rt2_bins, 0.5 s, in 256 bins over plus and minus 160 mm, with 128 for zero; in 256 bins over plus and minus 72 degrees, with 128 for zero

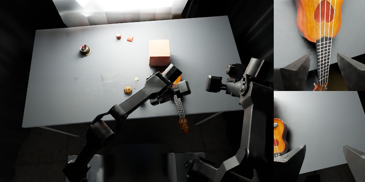R 337 -377 186, 49 -8 -87, -17 -99 -1, 60. L 325 -191 61, 2 -51 -86, 14 -85 50, 43. Camera 74 -19 866, 34 1 -94, -2 -100 -2

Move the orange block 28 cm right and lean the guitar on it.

0 128 128 128 128 128 128 76 128 116 106 128 128 128 119
